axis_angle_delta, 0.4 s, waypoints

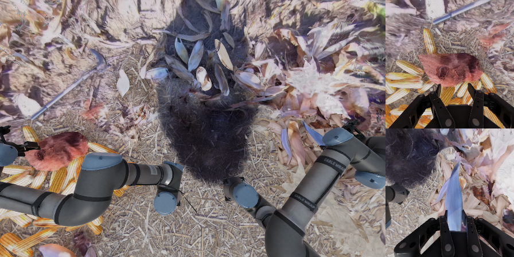R 227 -594 325, 12 2 -99, 58 -81 5, 40. L 317 860 224, 0 0 -100, 34 -94 0, 74. Camera 214 93 1144, 17 -6 -98, -8 -100 4

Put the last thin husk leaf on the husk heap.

right position: 0.5 -9.9 -3.3; rotation: 0.40 0.23 -0.89 12.6; gripper: 0.1
left position: 0.0 0.0 0.0; rotation: 0.87 -0.49 -0.06 0.1; gripper: 7.4
